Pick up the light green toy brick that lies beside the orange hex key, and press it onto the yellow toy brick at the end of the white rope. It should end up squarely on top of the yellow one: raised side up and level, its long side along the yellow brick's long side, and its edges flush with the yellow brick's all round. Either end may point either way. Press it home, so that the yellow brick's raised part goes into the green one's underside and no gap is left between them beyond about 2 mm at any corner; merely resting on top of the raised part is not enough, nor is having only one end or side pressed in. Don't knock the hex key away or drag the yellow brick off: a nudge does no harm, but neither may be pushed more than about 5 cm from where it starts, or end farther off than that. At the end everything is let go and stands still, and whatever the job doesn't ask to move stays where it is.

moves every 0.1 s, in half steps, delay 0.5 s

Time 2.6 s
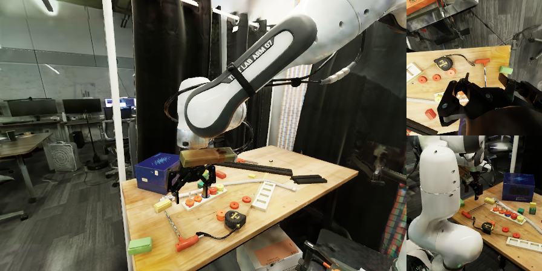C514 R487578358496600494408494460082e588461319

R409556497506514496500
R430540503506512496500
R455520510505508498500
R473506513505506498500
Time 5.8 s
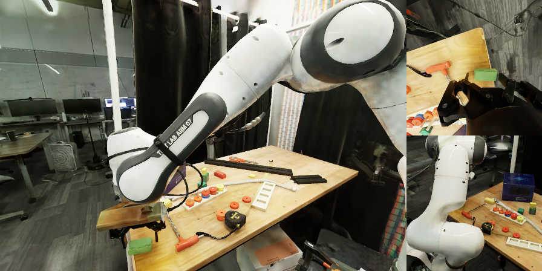C514 R452608350502600499402502479082e553484331

R491506501502500505460
R491504501502500505460
R491502501502500505460
R493502502500500504460
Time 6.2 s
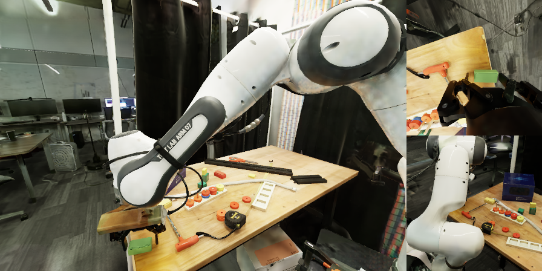C514 R452610350502600499402502479082e553485331

R496504500500500504460
R499504502499500502460
R502504501499500502460
R503504499
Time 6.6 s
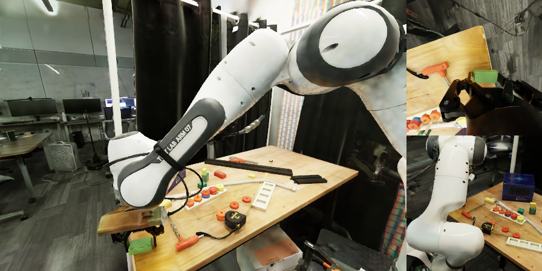C514 R452610350502600500402502479064e552485331

R504504500
R505504498
R505504498
R505504498
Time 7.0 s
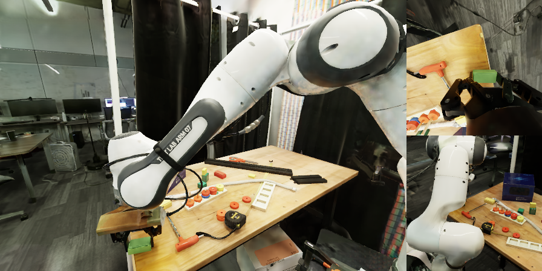C514 R451610350500600500402500479064e552485331

R505504498
R505504498
R505504498
R505504498
R505504498
R505504498
R505504498
R505504498
R505504498
R505504498
R505504498
R505504498
R504494500500498500490
R504482500
R508460518500488500490
R510436536500482500490
R513424561500474500490
R519420578499470497490
R523426580498470495490
R522442581496468494490
R518456580495466496490
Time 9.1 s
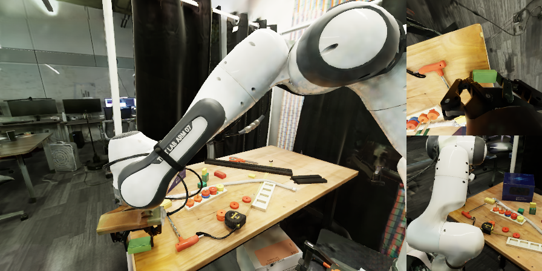C514 R450609352499600500403499476064e553484332

R516464581495464496490
R511472554493474497490
R509478555493474497490
R505486558493470497490
